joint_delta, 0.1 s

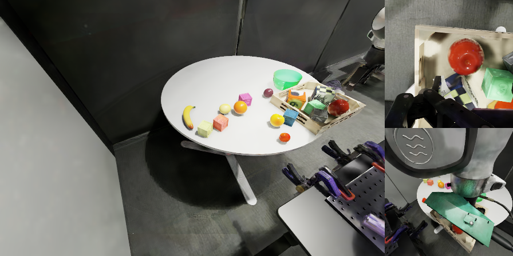R joints -40 18 1 -134 -1 151 -43, 405 -326 156, 0 0 -100, -7 100 0, 88. Camera 162 530 574, 64 -25 -73, -43 -90 -8

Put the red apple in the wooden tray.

done
